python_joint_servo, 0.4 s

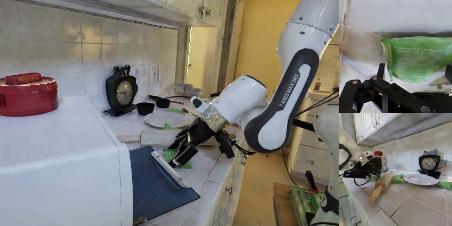R joints 67 -6 -66 -163 -13 202 -6, 508 67 11, 64 17 -75, -32 95 -6, 87. Camera 322 640 352, 30 -90 -30, -94 -33 6
arm.servo_j([1.166, -0.108, -1.147, -2.851, -0.220, 3.527, -0.108])
arm.gripper.move(0.087)

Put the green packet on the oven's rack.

arm.servo_j([1.166, -0.106, -1.147, -2.851, -0.220, 3.527, -0.108])
arm.gripper.move(0.047)
